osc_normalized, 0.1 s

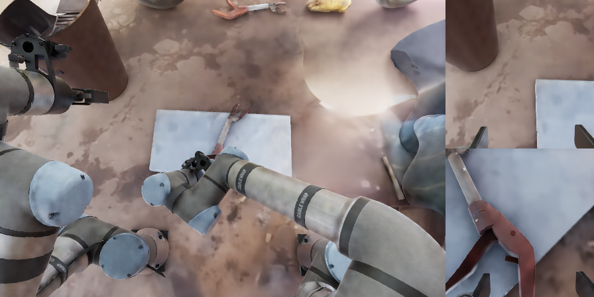R 263 84 90, 34 -36 -87, -74 -68 0, 88. L 371 373 419, 48 2 -88, 2 -100 -1, 88. Camera 67 27 920, 34 2 -94, 2 -100 -1

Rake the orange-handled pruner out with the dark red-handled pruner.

[-0.001, 0.005, -0.002, 0.000, 0.000, 0.000, -1.00, 0.000, 0.000, 0.000, 0.000, 0.000, 0.000, -1.00]
